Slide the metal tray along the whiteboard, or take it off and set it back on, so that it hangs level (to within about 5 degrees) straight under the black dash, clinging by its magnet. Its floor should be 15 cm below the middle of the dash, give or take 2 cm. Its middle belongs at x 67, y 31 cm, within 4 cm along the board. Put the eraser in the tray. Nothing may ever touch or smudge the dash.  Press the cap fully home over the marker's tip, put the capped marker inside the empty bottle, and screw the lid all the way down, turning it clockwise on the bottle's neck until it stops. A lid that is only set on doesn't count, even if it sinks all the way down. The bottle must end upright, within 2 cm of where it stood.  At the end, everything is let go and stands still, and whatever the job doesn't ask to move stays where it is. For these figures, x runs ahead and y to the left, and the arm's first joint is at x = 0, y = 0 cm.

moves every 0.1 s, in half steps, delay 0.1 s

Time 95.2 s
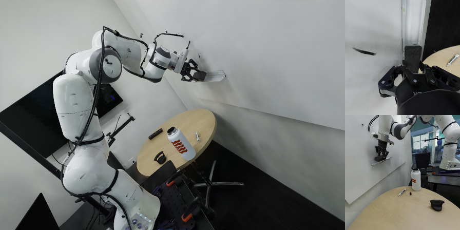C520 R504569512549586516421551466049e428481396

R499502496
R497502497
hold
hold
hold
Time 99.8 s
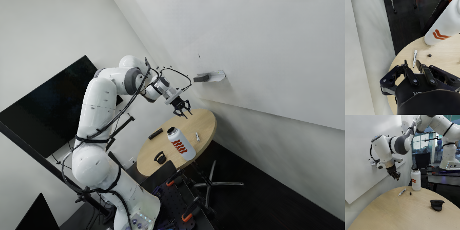C520 R455621509517594469402512484036e429504423

R476588513487516510500
R476584513487516510500
R477582511487516510500
R479580510489514508500
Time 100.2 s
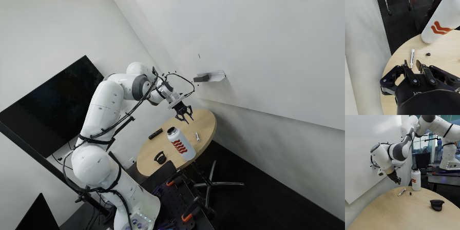C520 R452631510510593464401507488036e429513428

R483568508490512507500
R486560506490512504500e486566534
R487550504490512504500e484558530
R489544503491510503500
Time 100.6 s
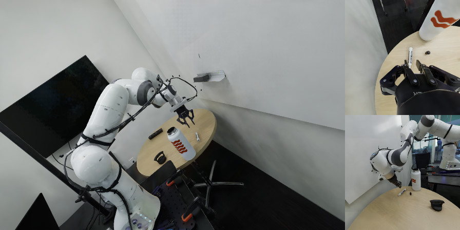C520 R449639510506592461400503492036e428521432

R489540503491508503500
R489540500491506503500
R490540498491506503500
R490540498491506503500
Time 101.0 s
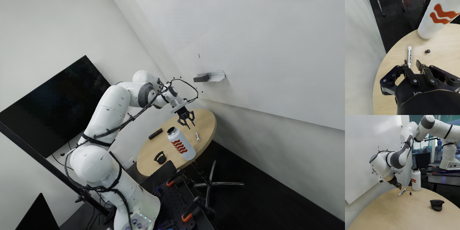C520 R448642511504591460400502495036e427524434

R490538498491506503500
R492532497491504503500
R493528496493504501500
R494524494494504503500
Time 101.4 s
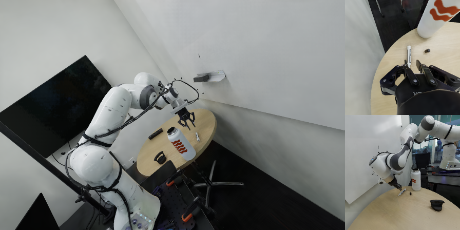C520 R448644512503591458400501496036e426527435

R496522493494504503500
R496520493494502503500
R496522493493502501500
R496520496
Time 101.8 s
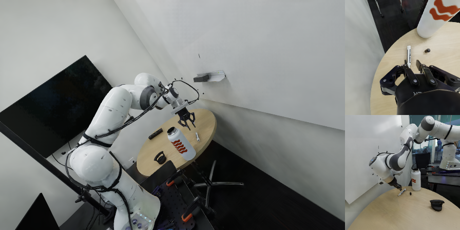C520 R448645511502590457400501497036e426528435

R496516499
R499508501
hold
R504496501
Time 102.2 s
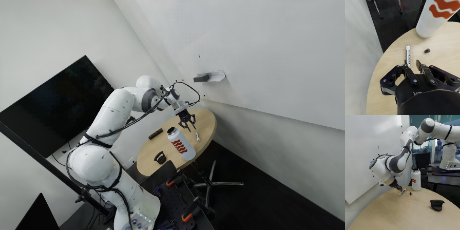C520 R446648511501590456400500497036e426531436

R504494501
R503496500
hold
hold
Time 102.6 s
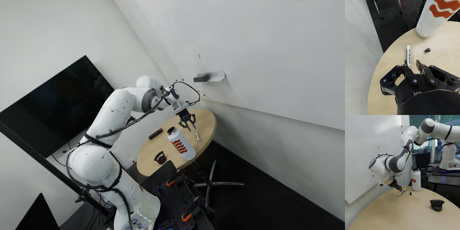C520 R447647511501590456400500497036e426531437

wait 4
R500518489
R502534482503502500500
R502536482
R504544482
R504544484
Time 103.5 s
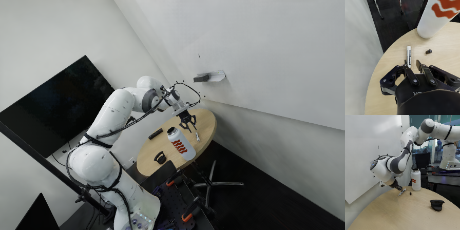C520 R447650509502589455400500496036e426532436

R503542486
R502534490
R501530493
R500526494504504499500
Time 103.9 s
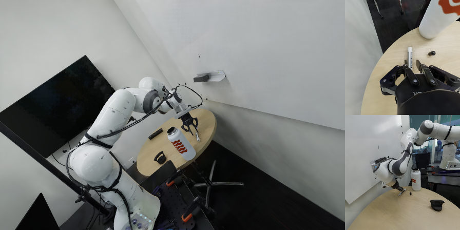C520 R448654507501589455400499496036e427533436

R500526494504504499500
R500528494504504499500
R500530494504504499500
R501528496504506499500
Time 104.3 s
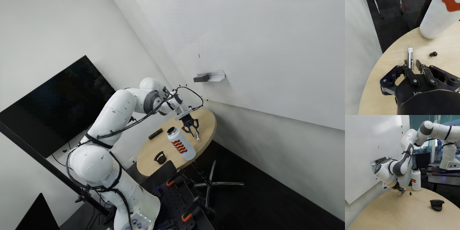C520 R447656505502589454400499495036e428534435

R501522499506506497500
R501516501506506497500
R501512504506506497500
R500510503506506497500
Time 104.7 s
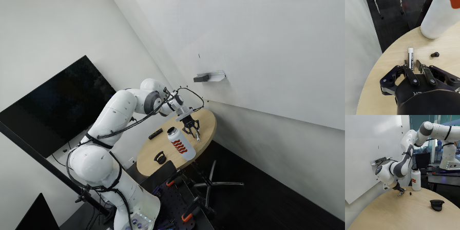C520 R448658505502589454400499495036e428535435

R500510503506506497500
R500508500504504499500
R501504499
hold
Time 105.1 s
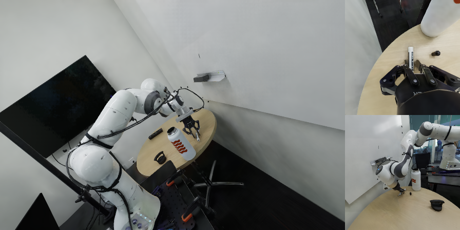C520 R448660505501590456400500497036e428535435

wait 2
R499496501
R499496501
R499496501
R499496501
R499496501
R499496501
R497496500500500500464
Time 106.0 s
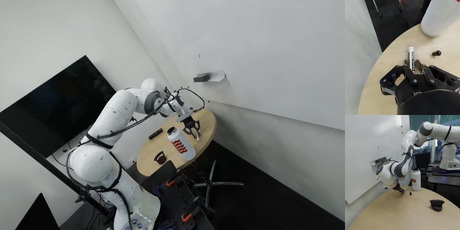C520 R448660505501590457400500498036e429535435

R499498499500500500464
R499500499500500500466
R499500499500500500476
R501500499500500500484
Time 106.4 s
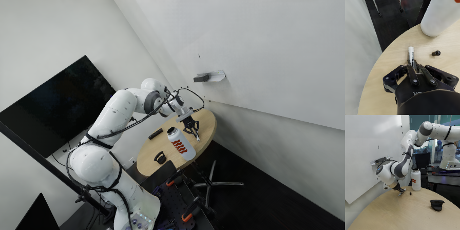C520 R447660505501590457400500497016e428534435

R501500499500500500484
R501500499500500500484
hold
R501478501501502499490
R503454503503504497490
R506450514511514489490
R507452524519522479490
R505460528524530473490
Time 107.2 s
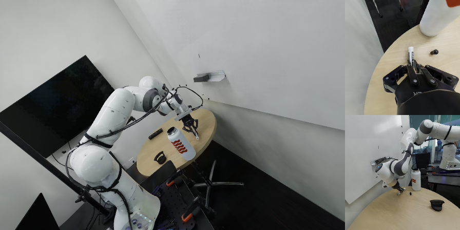C520 R449654508504592461400506503016e429529434

R505468526527532471490
R507472524526532469490
R511474523527532468490
R514474526527534468490
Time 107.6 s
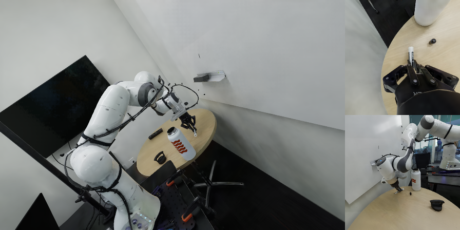C520 R449650514513595473404519521016e428521432

R514472528527534468490
R515470530527534465490
R512470533527532465490
R512470533527532465490
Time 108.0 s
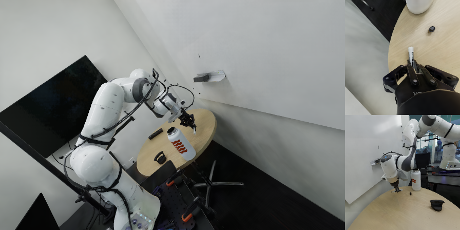C520 R451647518522596482412528539016e426516432

R512472533527532465490
R512474533527534465490
R512476533527534465490
R512478533529534463490
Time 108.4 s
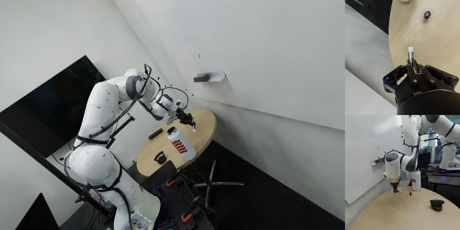C520 R452644522536593490426535557016e421512434

R511480534529532463490
R511482534529532463490
R511484534530532465490
R511486534530532465490
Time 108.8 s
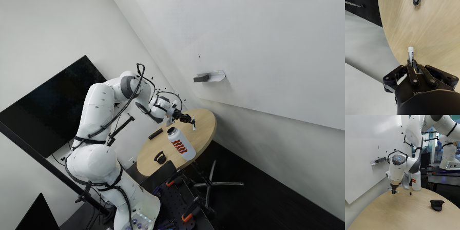C520 R453643525551586495444537574016e414511437

R511488534530532465490e437518533
R512490533529534463490e436528535
R512490535527534462490
R510494538527534462490
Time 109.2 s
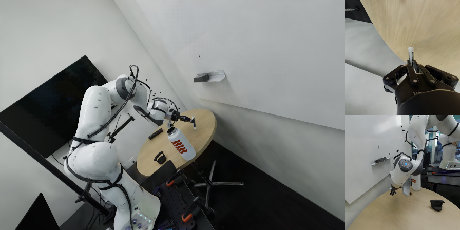C520 R455641527563578498463532587016e407512440

R510502541527532462490
R510508541527532462490
R511514543527532462490
R510514544529534461490
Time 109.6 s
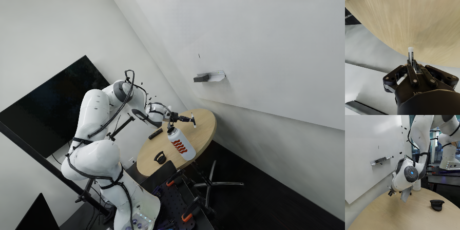C520 R455640529574567496484523596016e400516444

R508514545529532461490
R507514544527532462490
R505516542526530463490
R501520538521526470490
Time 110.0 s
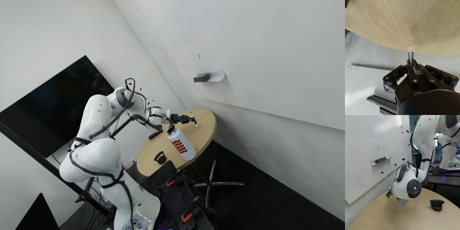C520 R457640532585552490506508599016e394526448

R498526533516520476490
R496532524509514486490
R494534520504510490490
R493532515501506496490
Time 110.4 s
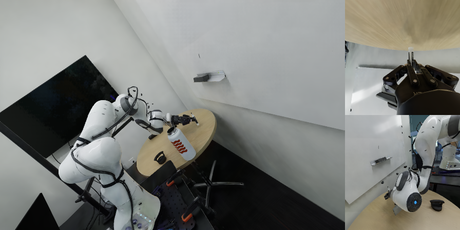C520 R458642534588546488513501599016e391535450

R490530513500506497490
R490526510
R489526508
R487526507
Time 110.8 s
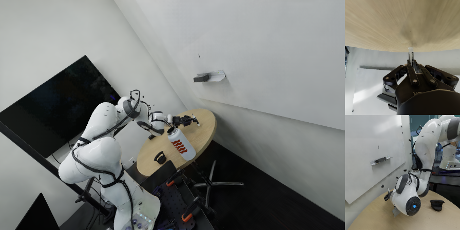C520 R459645535588545488514499599016e391540450

R487524507
R486520506
R486516506
R487512504
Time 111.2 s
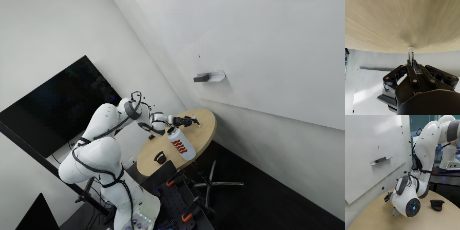C520 R459647536588545488514499599016e391542450

R487510504
R486510503
R486510503
R487508507
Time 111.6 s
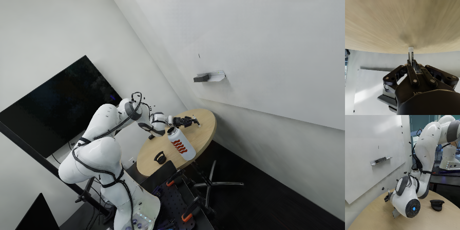C520 R459648535589544486516499599016e390544450

R490506510
R493506510
R497506508
R500506506
